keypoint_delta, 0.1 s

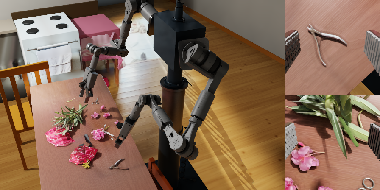R -374 1140 1622, -32 92 -21, -54 0 84, 71. L -114 1103 1186, -35 92 15, 40 0 92, 65. Base. Camera 1261, 0 56 83, 100 0 0

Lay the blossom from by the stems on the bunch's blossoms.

R511500499503502499498500506 L500500500502500504499500496 B500500500
